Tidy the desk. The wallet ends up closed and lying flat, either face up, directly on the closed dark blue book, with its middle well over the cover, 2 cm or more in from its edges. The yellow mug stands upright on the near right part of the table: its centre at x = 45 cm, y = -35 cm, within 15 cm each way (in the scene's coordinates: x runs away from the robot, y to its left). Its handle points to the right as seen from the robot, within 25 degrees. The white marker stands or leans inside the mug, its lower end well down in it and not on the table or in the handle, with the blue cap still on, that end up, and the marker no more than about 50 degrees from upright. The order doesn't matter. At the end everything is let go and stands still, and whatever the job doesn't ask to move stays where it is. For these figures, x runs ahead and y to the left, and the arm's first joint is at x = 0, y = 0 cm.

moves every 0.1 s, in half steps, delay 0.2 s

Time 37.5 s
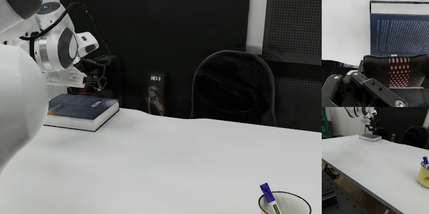C520 R442603552515585551404500528081e428515408

R504502495
R501502496
R499502496
R497502495
R497502497
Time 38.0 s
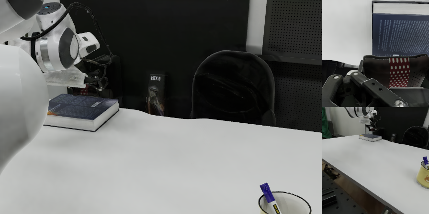C520 R443603552515585551404500528081e428515408

R497500497
hold
hold
R500496500
R500496500
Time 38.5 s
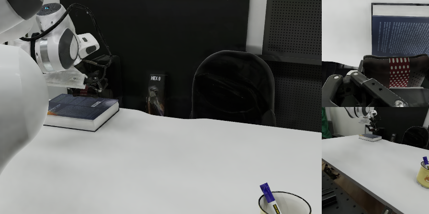C520 R443604552515585550404500528081e428516408

R502508501
R502520501
R506550502502502501490
R509576505
R510582507
R509578513
R505552518
R499526523
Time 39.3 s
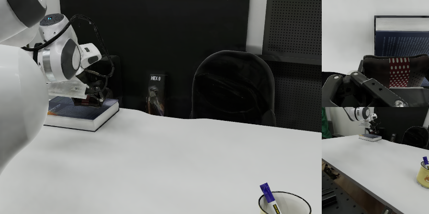C520 R444612550515586549404500529081e429519409

R497508522
R495500522
R497504518
R497512516
R498522514
